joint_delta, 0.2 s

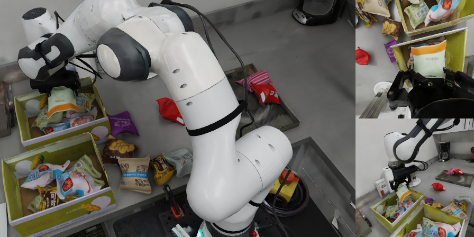R joints 18 44 8 -87 -9 130 43, 648 296 206, -1 0 -100, 24 97 0, 77. Camera -301 267 1103, 59 -25 -76, -40 -92 -1

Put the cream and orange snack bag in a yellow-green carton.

R555631486669498467582499
